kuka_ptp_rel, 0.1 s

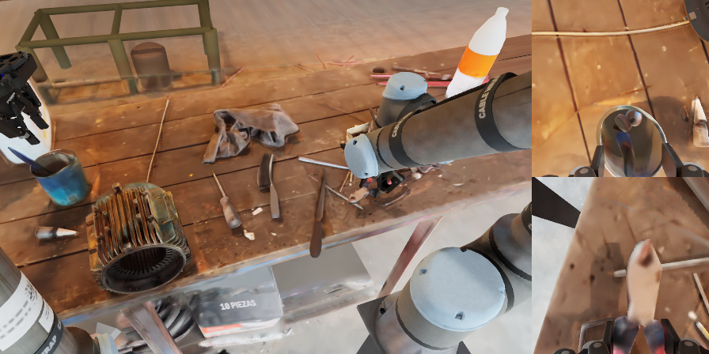R joints -83 -87 -143 -40 90 -107, 343 -443 32, 0 0 -100, 92 39 0, 44. L joints -76 -107 -89 -80 79 119, 602 310 206, -5 -21 -98, -97 26 0, 52. Camera -127 -3 715, 64 -21 -74, -30 -95 0

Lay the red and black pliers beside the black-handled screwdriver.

R: PTP_REL {A1 0.32, A2 0.30, A3 -0.12, A4 -0.18, A5 0.00, A6 0.32}
R: GRIP(3.6)
L: GRIP(52.3)
